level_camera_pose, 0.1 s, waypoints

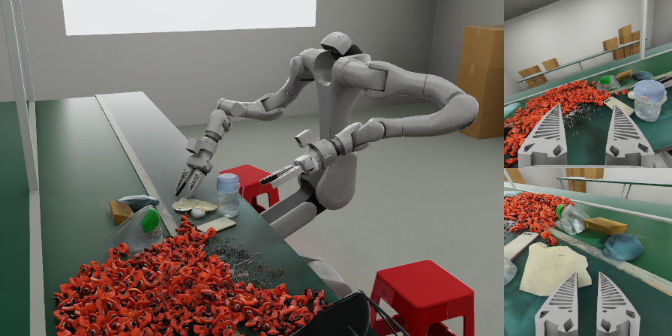R -263 801 1905, -41 70 -59, -82 1 57, 47. L 53 634 1595, -87 36 -34, -24 30 92, 119. Camera 825, 0 34 94, 100 0 0
R434700726459570441418501557047 L513659649413536466476530592119

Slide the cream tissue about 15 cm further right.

R434701726459570441418500557047
